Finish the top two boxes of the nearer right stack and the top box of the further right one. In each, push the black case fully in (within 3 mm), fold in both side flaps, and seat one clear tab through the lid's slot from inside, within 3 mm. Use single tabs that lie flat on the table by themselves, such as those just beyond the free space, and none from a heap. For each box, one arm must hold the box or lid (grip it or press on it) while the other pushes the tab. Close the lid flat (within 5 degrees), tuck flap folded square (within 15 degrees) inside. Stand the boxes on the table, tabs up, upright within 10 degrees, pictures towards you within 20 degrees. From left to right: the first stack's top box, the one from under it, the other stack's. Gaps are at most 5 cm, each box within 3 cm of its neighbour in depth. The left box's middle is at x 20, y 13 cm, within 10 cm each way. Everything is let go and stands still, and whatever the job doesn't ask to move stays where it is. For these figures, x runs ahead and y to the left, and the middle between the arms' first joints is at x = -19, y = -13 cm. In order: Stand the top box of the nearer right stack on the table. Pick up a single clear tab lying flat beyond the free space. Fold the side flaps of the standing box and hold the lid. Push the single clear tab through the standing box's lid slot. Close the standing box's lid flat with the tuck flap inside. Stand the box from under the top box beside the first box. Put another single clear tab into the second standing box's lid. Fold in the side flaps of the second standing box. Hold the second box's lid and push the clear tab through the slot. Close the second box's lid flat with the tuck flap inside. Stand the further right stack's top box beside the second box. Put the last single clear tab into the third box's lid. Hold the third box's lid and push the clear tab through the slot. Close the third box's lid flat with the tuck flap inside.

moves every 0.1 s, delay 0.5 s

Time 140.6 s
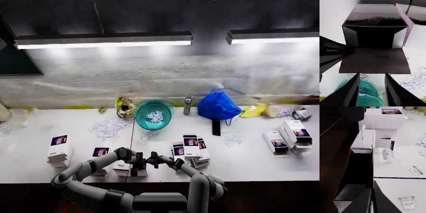C549 R464782363402521498498501600002e576743307 L455765364501597525400502497032e402668297

R500501498 L503504481
R500501498 L502502484
R500501498 L499502491
R501501498 L499503499
R501501498 L500506500
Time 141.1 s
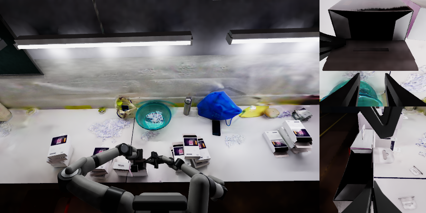C549 R464782363402521498498501600002e576743307 L455771365500597523400501498032e403671303

R500501498 L501507502
R500501498 L501508502
R500501498 L500506502
R500501498 L499503502
R500500498 L500501501
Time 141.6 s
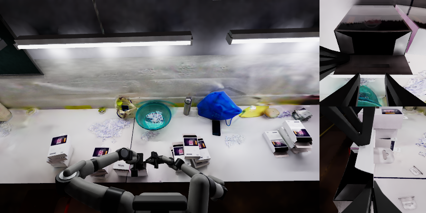C549 R464782363402521498498501600002e576743307 L455772361500597523400501498032e403671301

R501501498 L499502501
R500501498 L499502501
R500501498 L500501502
R501501498 L500501501
R500501498
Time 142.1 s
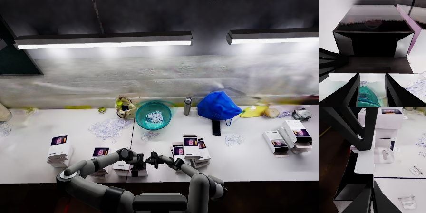C549 R464782363402521498498501600002e576743307 L456774361501597523400501498032e403672301

R500501498
R501501498
R500501498
R500501498
R500501498
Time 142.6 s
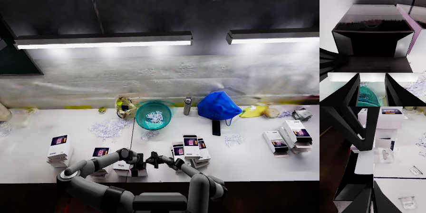C549 R464782363402521498498501600002e576743307 L455774361501597523400501497032e403672302

R501498498500500500532 L500496499497500500500
R501495498500500500532 L500493498494500500500
R508491499501500501540 L500493503488501500533
R515491500501500501531 L499495510485501501533
R526489502501501501520 L500499520488501501521
R532486503502500501507 L502504520490501500500
R529484504502500502500 L502511505494501500500
R521484503502500503500 L502515490497501500500
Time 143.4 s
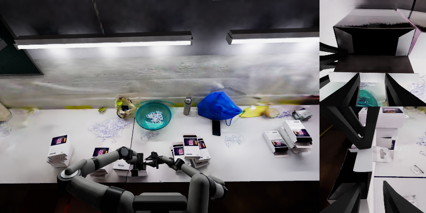C549 R465782362403522497498502600039e578742306 L455773360501599514400502497043e404673304

R508485502503500503500 L503512475
R501486503503500503500 L501510466
R496486502503499503500 L501514461496501499500
R496486502503499503500 L500512472
R496487502503499503500 L500509489
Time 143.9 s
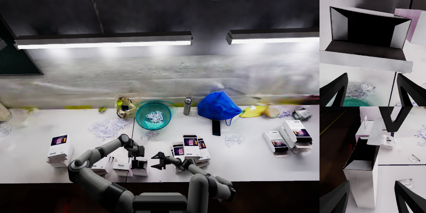C549 R479783361403524498499504600059e584737303 L455774368501600503400501497064e407676313

R496487502503500503500 L501512491
R498490503 L501513494
R499494502 L502512495
R500498502 L502510499
R500498501 L502511499
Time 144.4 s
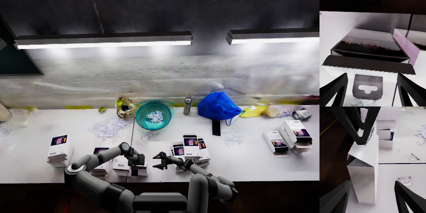C549 R480782361403523498498503600059e586736303 L456780356501600500400501497064e405677309

L500507499
L500503499
L500502499
L500502499
L500502499
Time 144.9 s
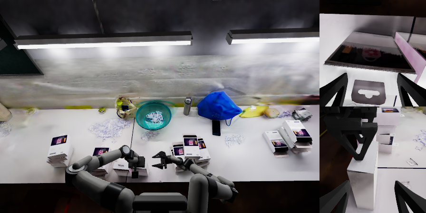C549 R479779361402522498498502600059e586736303 L456786354501600500400501497064e405679310

L499502499
L500502499
L500502499
R510493500500499496525 L500491500500500501520
R519486500500499491525 L499480502500500501520
R540487508501499485514 L504473518496492500513
R555493514500499482500 L510472534493484499500
R566502519500499481500 L525489545490474495500
R567505523500499482500 L541507539486469491500
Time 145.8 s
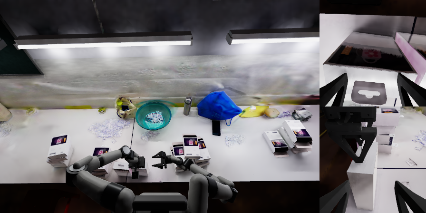C549 R480778361403522498498502600069e588732303 L456785354501600500400501497071e406679311

R564506523500499484500 L555515527484467487500
R567509524499500484500 L563512515485468484500
R567508523499499484500 L566506513486469483500
R566507523500499484500 L565503516487468482500
R565507523500499484500 L566503516488468482500
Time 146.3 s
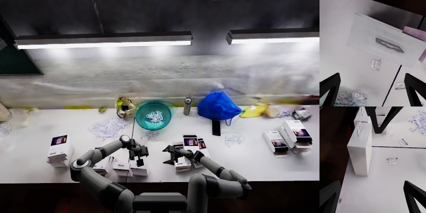C549 R504773369412547497496499600083e596715303 L464777372511599490408506461083e410681317

R565506523500499485500 L566505513488468482500
R565506523500499485500 L567503514488469482500
R561505523500499485500 L566502515488470482500
R557505522499498486500 L565499517491475483500
R556505522500498487500 L562497518493479485500
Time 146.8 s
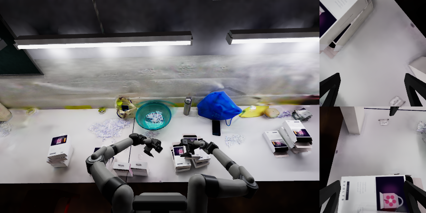C549 R537776381427568496495500600083e599706304 L496781381547587484449512415083e418697328

R543504517500499490500 L549495515495485488500
R529505511499499493500 L537494510496490491500
R511504505498499497500 L518497505498495495500
R502504501 L505499502
R498504498
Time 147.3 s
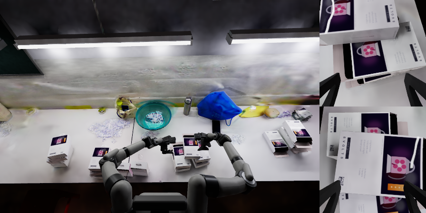C549 R570777393448585497494500600083e597705308 L527781391574568502499504400083e428712333

R500504498 L499498502
R500504498 L499498502
R500504498 L499498502
R500502498 L499499501
R500502499
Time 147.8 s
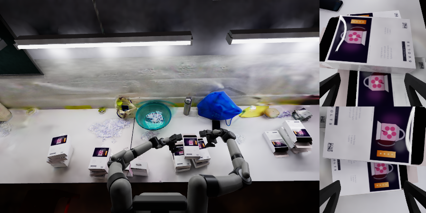C549 R578778397453588497494500600083e595707312 L537780394578562507508501400083e435719334

hold
hold
hold
hold
R496515498500500504500 L503510501
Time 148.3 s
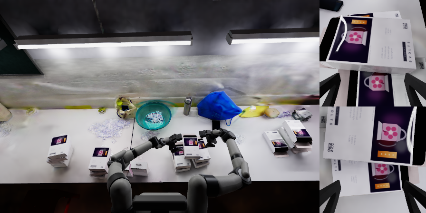C549 R578778397453588496493501600083e594708312 L537780394578562507508501400083e435719334

R492531496500500508500 L505519501
R491543496499500506500 L506534499
R491549495 L510538496
R485531500 L515530496
R481515502 L520516497
R482503503 L523501498
R483499502 L521495499
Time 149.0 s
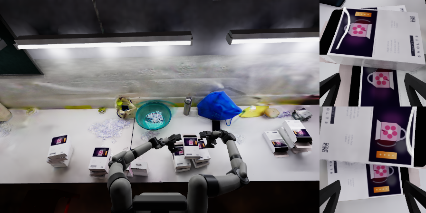C549 R577787396448585495494502600083e592712313 L536787396578562509510501401083e437722334

R485497496 L509495494
R483494492 L504492490
R473495480501498502500 L493491477
R466497470501498503500 L486492467
R460499462501499503500 L479494459
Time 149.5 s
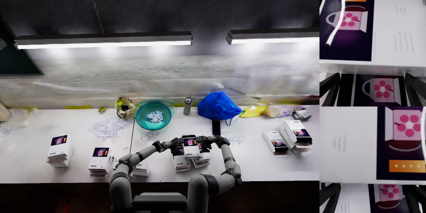C549 R571797395449586495494502600083e590718314 L541796395578562508510500400084e442727333

R459500459 L478494457
R465501466500499503500 L482496463
R473502474500499503500 L488497471
R485501487 L488492483493499495492
R494501493 L484488490486498493492
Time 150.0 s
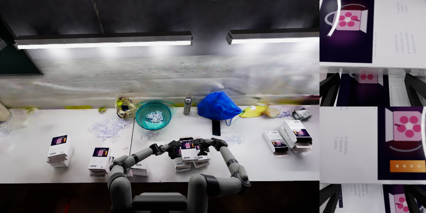C549 R563795385450587496495502600083e596712307 L532796385577563509510501401084e433726330

R501502498 L483488500475494489495
R504501499 L481492507466491487500
R503501500 L485500509457489486500
R502500501 L490505507452489484500
L501503505451488481500
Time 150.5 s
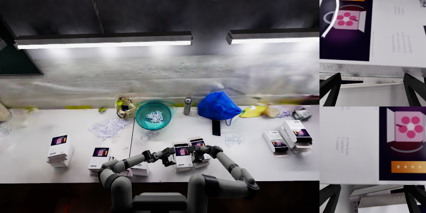C549 R554796375449586495493501600083e599707301 L523794373580560504512490401076e421724324

L507499506452488480500
L516501500456490482500
L523502497460490483500
R492500499 L525499494470493486500
R483501498 L519499494479496490500
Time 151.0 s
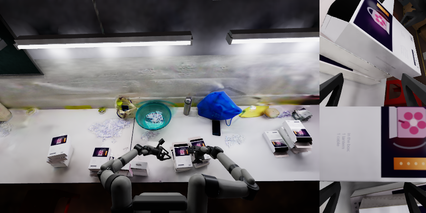C549 R554797374448585495493501600083e599707301 L514793380594533489519424438075e424728325

R475501498 L510498497490499495500
R469501498 L506496499497500497500
R472500498 L504496499
R477499499 L503497499
R488498501 L503497499499501499463
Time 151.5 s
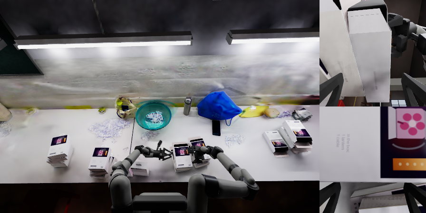C549 R553797374448585496494501600083e599708301 L520795380600504494504400497075e437735328

R493498501 L503497499499501499463
R496499501 L502498499500500499476
R496499501 L501499500500500500491
R496499500 L501499500500500500491
R496499500 L501499500501500500491
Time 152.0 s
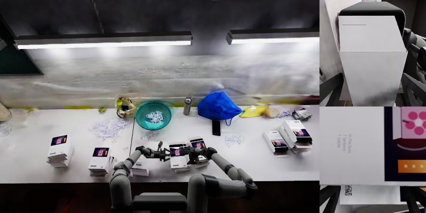C549 R543798373447585495494502600083e599709302 L521795380600502495502400500063e439736329

R496499500
R497499501
R498499500
R498499500
hold
hold
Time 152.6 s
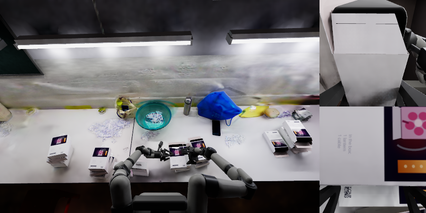C549 R543798373448585495494502600083e598709302 L521794380600502494502400500048e439736328

hold
R502490500 L499486500501500500490
R506480500 L496473500503501500490
R512461501500500504492 L487458498515501499490
R518450501499501507492 L479448496526501500490
R515445504499502517500 L472455496535501501490
R510446506499504525500 L464474497539500505490
R504451506498505529500 L467487497541500505490
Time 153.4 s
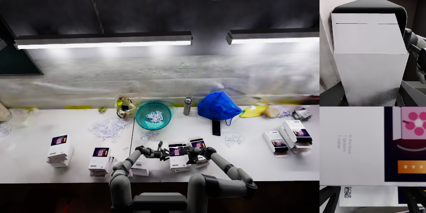C549 R542794373447585496493501600083e599706302 L521790380600502495502400498048e433734326

R502456503496505529500 L474487495540501503490
R485465502497504527500 L479490497541502503490
R473472503498503523500 L481491498541502503490
R471485501498502516500 L481493500540502503490
R471492500499501511500 L482492501540502503490
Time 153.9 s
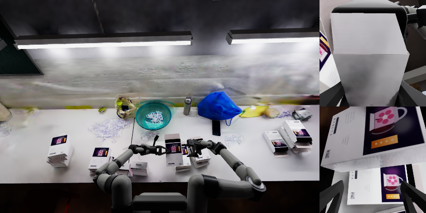C549 R541765376420560498496498600075e602698299 L511769379600507495502420441048e414727317

R487500500500502505500 L486494501531501502490
R498502500 L489496501523500502490
R505503501 L493500502512499502490
R505502501 L495501502504500501490
R505503501 L497501503
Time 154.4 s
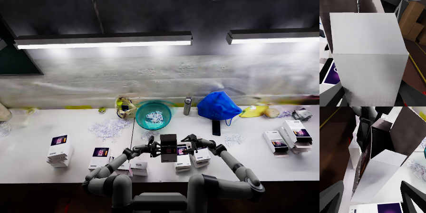C549 R529752377404528499499501600075e602701298 L503763378599511499501480402048e406724310

R505503501 L496502503
R505502501 L496502502
R503501501 L496502502
R502501500 L497502502
L498502501
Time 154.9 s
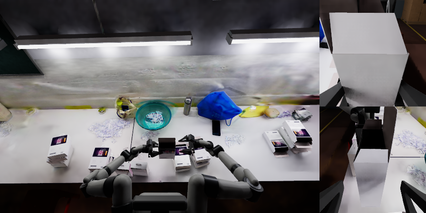C549 R527752377403526500500501600075e601703299 L501761377599512500501499400048e404724308

hold
hold
hold
R490503500
R479506500
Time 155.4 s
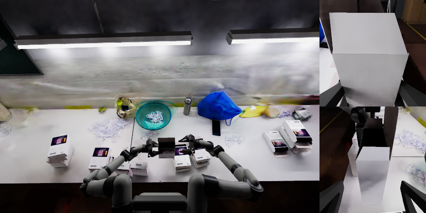C549 R527752377403526500500501600075e601703299 L501762378599512501501499400048e404724308

R467510499
R459509498
R467505499
R475503499
R486501499500499500463
R492500498499499501463
R496499499499499500476
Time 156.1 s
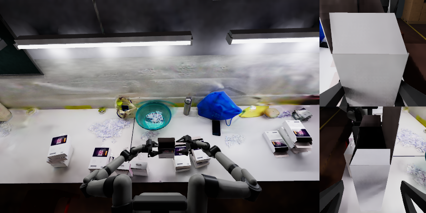C549 R519756378404527502502501600075e600706300 L500762378599512501501500400048e404724308

R497500500500499500492 L501500499500500500492
R498500500500499500492 L501500499500500500492
R497499499500499500492 L501500499500500500492
R497499500
hold
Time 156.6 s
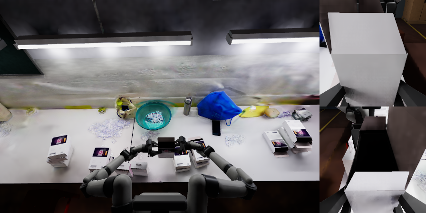C549 R513757377403526501502501600047e598710302 L500762378599513501501500400046e404724308

hold
L502499500
L502499499
L502499499
hold
L502499500
